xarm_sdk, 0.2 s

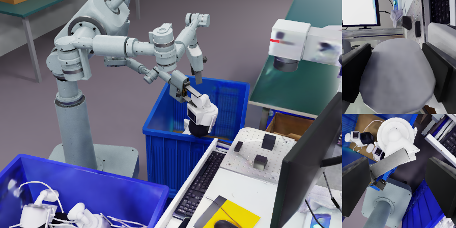R 467 -60 813, 13 18 -97, 33 -94 -13, 65. L 473 -46 674, 74 -66 -15, -10 12 -99, 57. Camera 515 -1621 1666, -9 82 -56, 99 11 0
right.set_servo_cartesian([466.9, -60.3, 812.6, -172.2, -10.5, 17.8])
right.set_gripper_position(629)
left.set_servo_cartesian([472.7, -45.8, 673.8, -98.9, 1.4, -131.9])
left.set_gripper_position(549)

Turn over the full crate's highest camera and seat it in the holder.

right.set_servo_cartesian([451.4, -66.6, 809.6, -171.4, -12.8, 17.6])
right.set_gripper_position(846)
left.set_servo_cartesian([482.1, -45.0, 679.3, -105.0, -15.1, -130.1])
left.set_gripper_position(287)
